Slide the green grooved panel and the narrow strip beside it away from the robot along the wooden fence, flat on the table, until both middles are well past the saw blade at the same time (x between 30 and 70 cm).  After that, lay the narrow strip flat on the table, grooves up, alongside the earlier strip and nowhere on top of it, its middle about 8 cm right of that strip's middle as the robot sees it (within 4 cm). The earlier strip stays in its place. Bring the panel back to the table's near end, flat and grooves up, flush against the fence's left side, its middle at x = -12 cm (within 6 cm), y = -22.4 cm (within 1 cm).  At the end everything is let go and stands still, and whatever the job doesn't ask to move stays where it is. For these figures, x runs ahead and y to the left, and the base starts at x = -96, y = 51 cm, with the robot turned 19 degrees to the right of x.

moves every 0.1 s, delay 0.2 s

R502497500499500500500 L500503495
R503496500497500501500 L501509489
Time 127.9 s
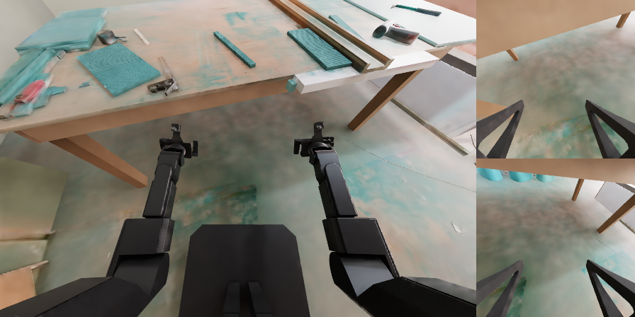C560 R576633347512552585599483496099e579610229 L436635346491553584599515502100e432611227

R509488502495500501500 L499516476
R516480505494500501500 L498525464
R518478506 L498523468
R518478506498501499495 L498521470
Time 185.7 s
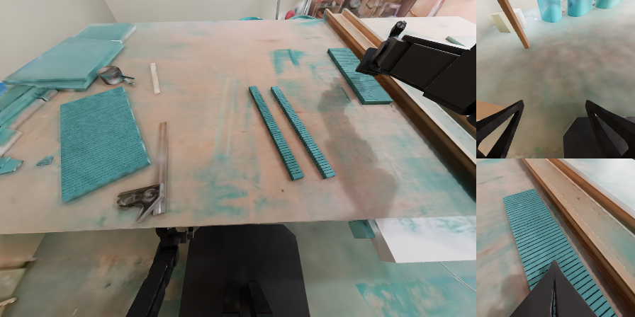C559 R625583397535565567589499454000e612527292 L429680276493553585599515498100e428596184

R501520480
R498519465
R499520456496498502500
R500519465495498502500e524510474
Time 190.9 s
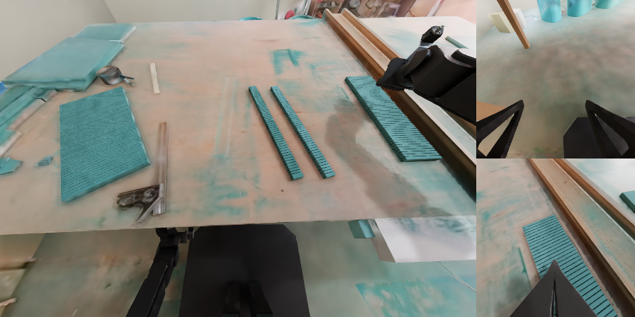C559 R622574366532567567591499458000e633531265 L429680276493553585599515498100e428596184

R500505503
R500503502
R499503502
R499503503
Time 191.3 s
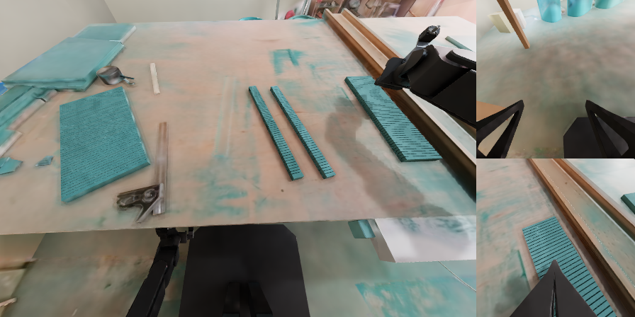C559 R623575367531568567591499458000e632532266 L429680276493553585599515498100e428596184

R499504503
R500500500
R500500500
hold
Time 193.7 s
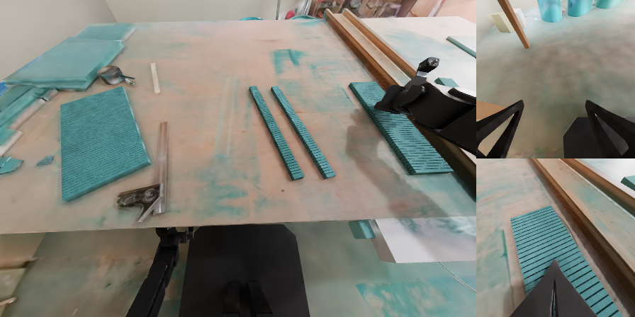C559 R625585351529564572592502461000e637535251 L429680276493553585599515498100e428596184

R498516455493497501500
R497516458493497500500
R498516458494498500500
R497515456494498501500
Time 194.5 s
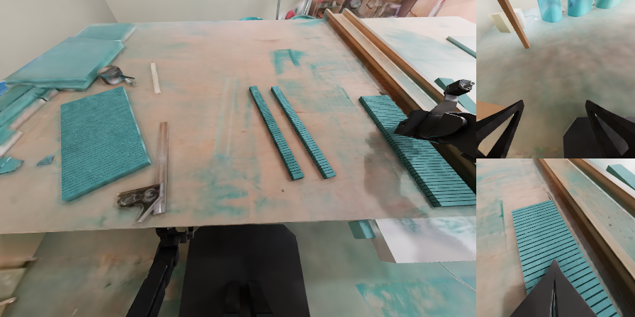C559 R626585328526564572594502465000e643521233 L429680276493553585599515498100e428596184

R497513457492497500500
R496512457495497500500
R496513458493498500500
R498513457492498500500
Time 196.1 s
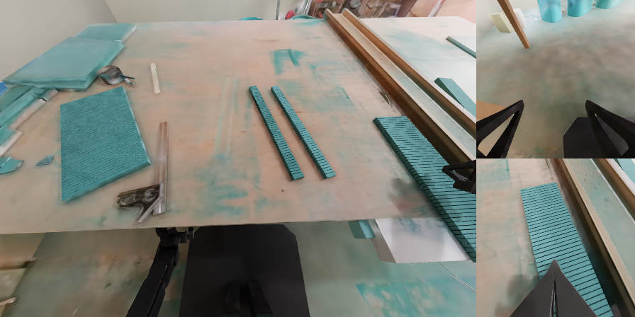C559 R621577289516577562597499476000e634479221 L429680276493553585599515498100e428596184

R479495504495494502500
R484497503496495501500
R484499503497495501500
R484503502497496502500
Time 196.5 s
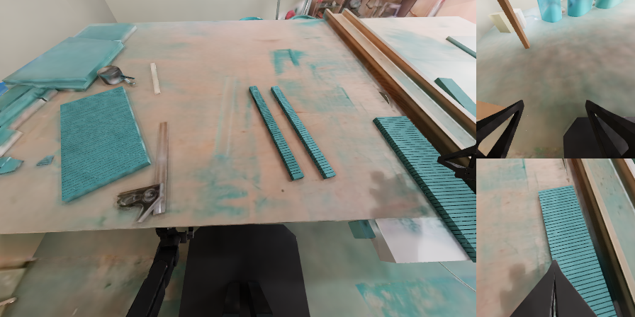C559 R615574292511581557598498483000e634478220 L429680276493553585599515498100e428596184

R485504502497497502500
R486504502497496502500
R485503502497496502500
R490504501498498501500
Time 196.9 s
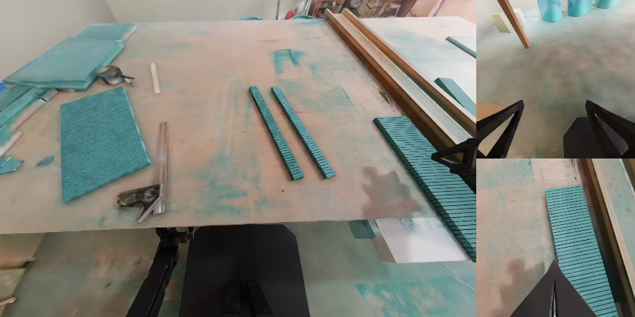C559 R612574293509584554599498486000e635479221 L429680276493553585599515498100e428596184

R491504502
R491506500498498501500
R492506500498498501500
R493505501
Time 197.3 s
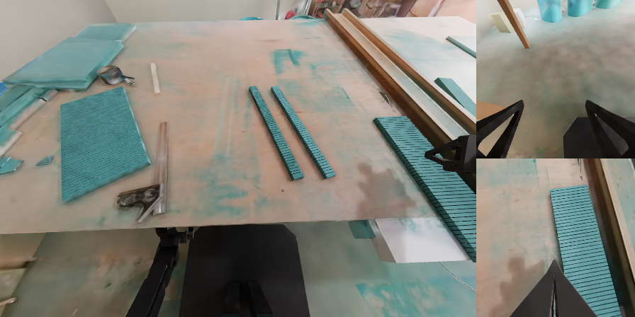C559 R610575294508585552599498488000e636482222 L429680276493553585599515498100e428596184

R496504499
R497504499
R497506500
R497507501
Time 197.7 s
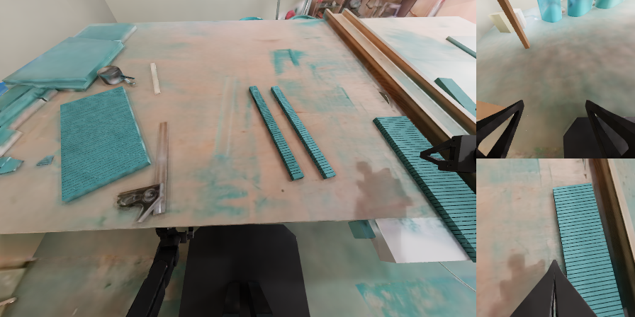C559 R609575295507585552599499489000e636484223 L429680276493553585599515498100e428596184

R500500500500500500500
R500500500
hold
hold
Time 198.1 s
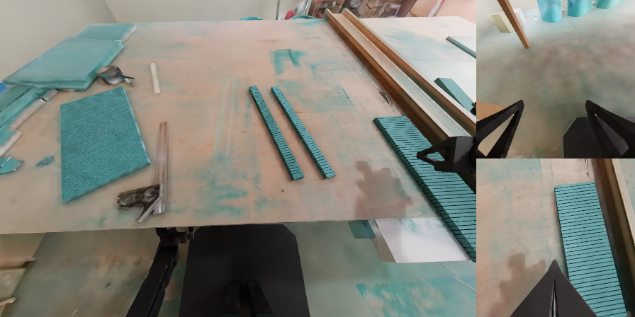C559 R609576295507585552599499489000e637485223 L429680276493553585599515498100e428596184

hold
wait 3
R499507495500499501500
R499513491
R502523484497500501500
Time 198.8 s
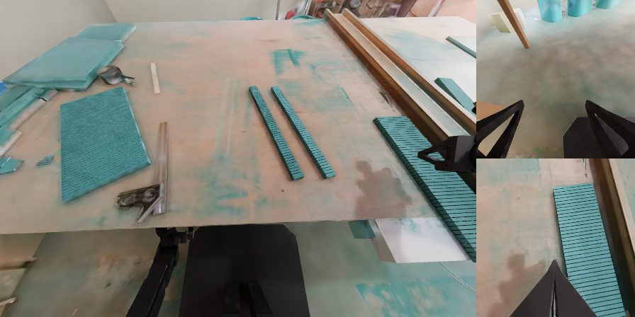C559 R609576296506584555599499489000e637485224 L429680276493553585599515498100e428596184

R502528484497499501500
R504527488497500501500
R507524494497501501500
R512514498
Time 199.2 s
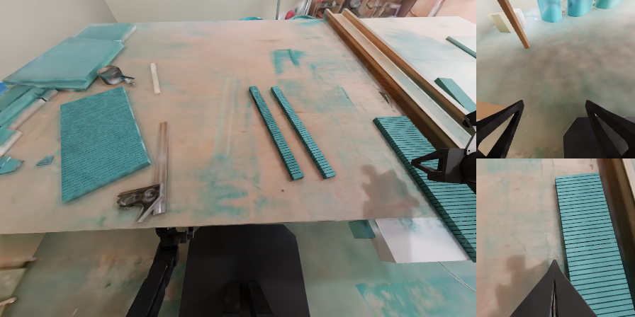C559 R609584292505585553600500491000e638487225 L429680276493553585599515498100e428596184

R516508498
R521504497
R524502498499502498500
R526500498499503497500
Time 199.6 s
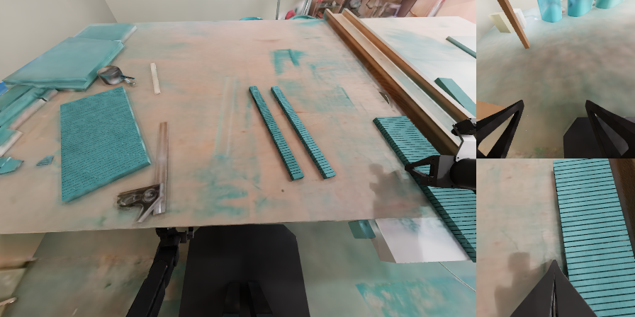C559 R611588292502585553600503492000e638488227 L429680276493553585599515498100e428596184

R525500498499503498500
R524500498
R526500498499503497500
R522500499499503497500
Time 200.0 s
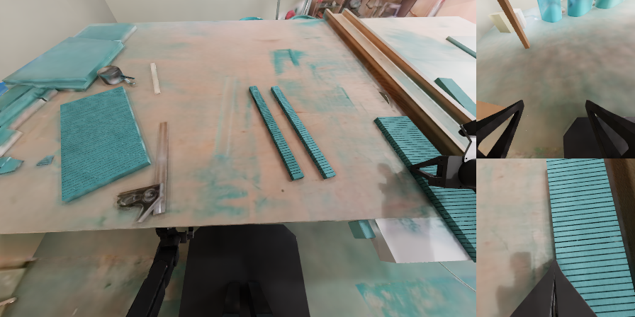C559 R616588292501585553600503493000e637485227 L429680276493553585599515498100e428596184

R518499499
R516498499
R518498498
R519498498
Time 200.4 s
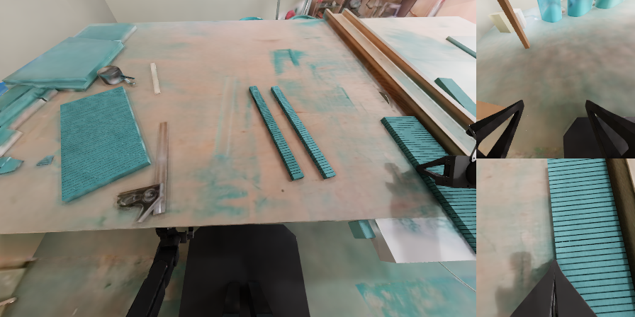C559 R620588292502585552600503492000e637484227 L429680276493553585599515498100e428596184

R517499499
R519499498500502497500
R519499499500502497500
R519499498499503497500
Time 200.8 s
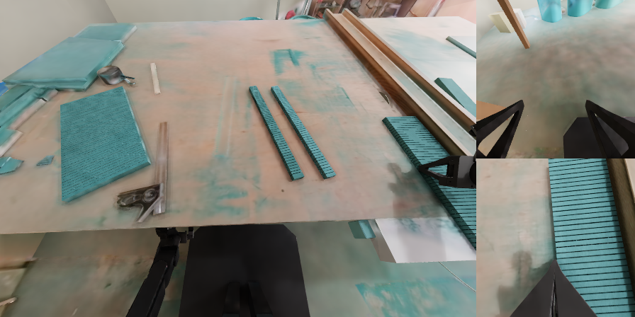C559 R621588292500585552600504493000e636483227 L429680276493553585599515498100e428596184

R519498499499503496500
R519498499500504496500
R518498499500504496500
R518498498499503496500
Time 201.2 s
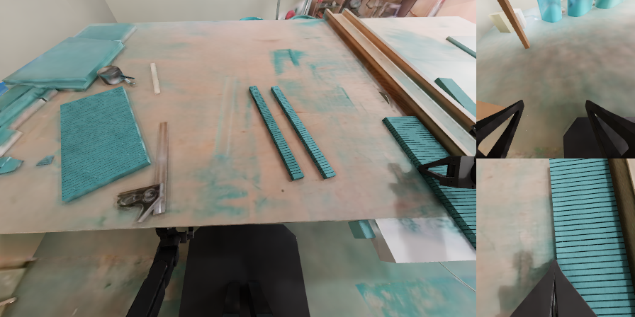C559 R621588292499585552600505494000e636483227 L429680276493553585599515498100e428596184

R518498499499503496500
R518498499500503496500
R518498499500503496500
R518499499499503496500
R514498499499503496500
R511497499500503496500
R501496500500503497500
R491495500500503497500
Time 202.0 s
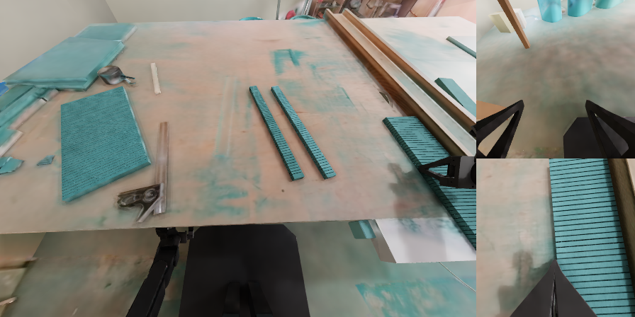C559 R621588292501585552600504493000e636483226 L429680276493553585599515498100e428596184

R484487500
R478480500
R480466497501498502516
R488454494501498501516
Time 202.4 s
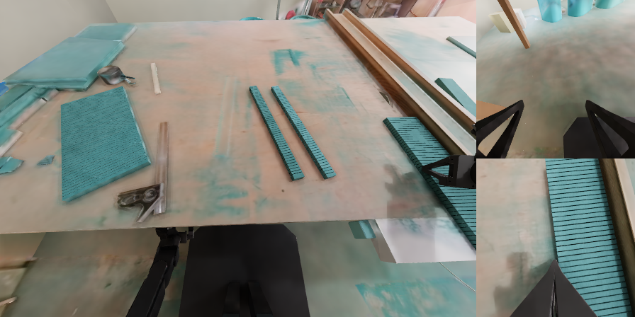C559 R617585291506586551599500489000e634480225 L429680276493553585599515498100e428596184

R499447492502500498540
R498450490501500498540
R497465490500500499540
R499476493501500499525e486484478
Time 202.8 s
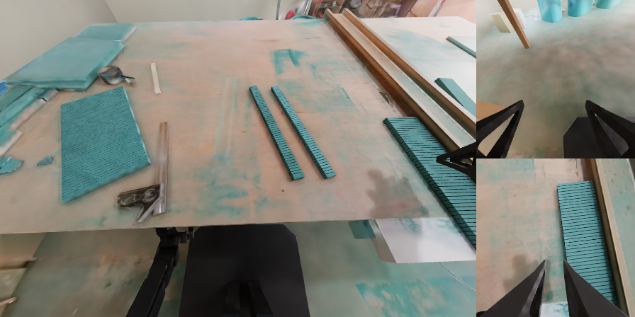C559 R614567288504586552600501490045e628468218 L429680276493553585599515498100e428596184

R498489495500500500512e496496486
R498496496
R500500496
R500500497
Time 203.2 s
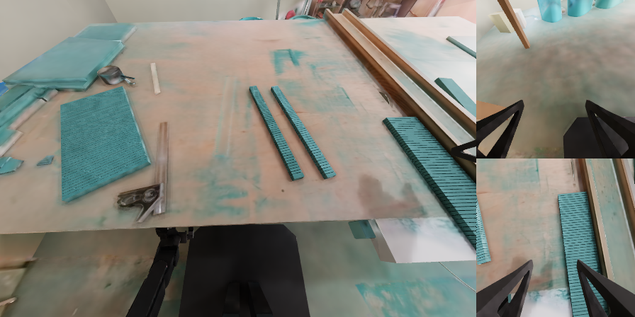C559 R614561287505585552600500491069e623462213 L429680276493553585599515498100e428596184

R501500497
R500499498
R501499498
hold
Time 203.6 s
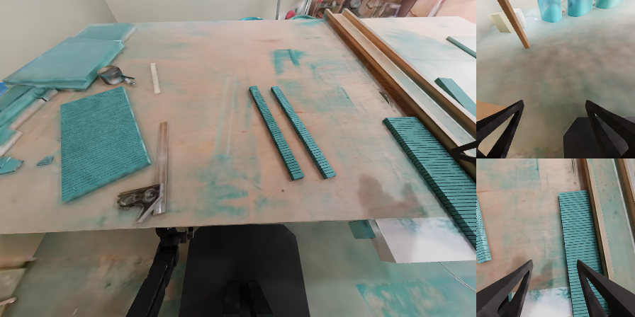C559 R614562287505585552600500490069e623462213 L429680276493553585599515498100e428596184

hold
hold
hold
hold
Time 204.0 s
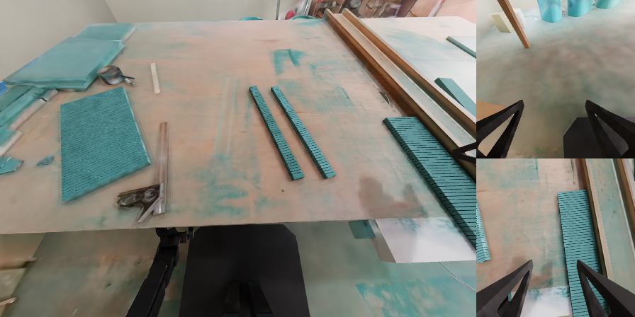C559 R614561287505585552600500490069e623462212 L429680276493553585599515498100e428596184

hold
hold
hold
hold
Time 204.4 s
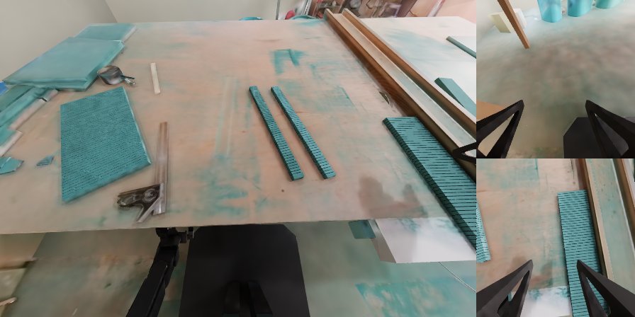C559 R614561287505585552600500490069e623462212 L429680276493553585599515498100e428596184

hold
hold
hold
hold
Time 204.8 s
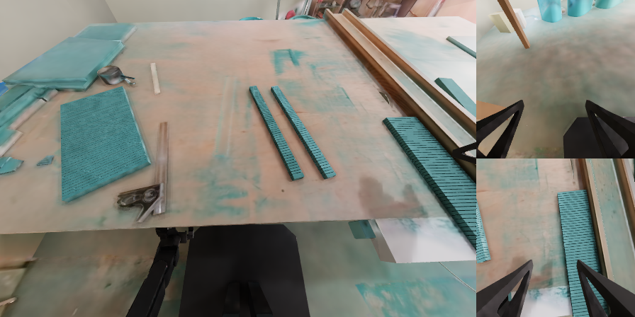C559 R614561287505585552600500490069e623462212 L429680276493553585599515498100e428596184

hold
hold
hold
hold
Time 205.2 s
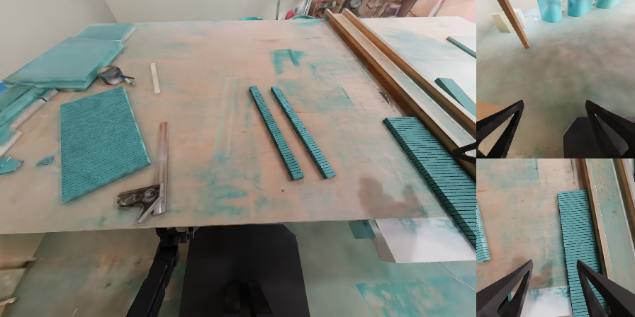C559 R614561287505585552600500490069e623462212 L429680276493553585599515498100e428596184

done
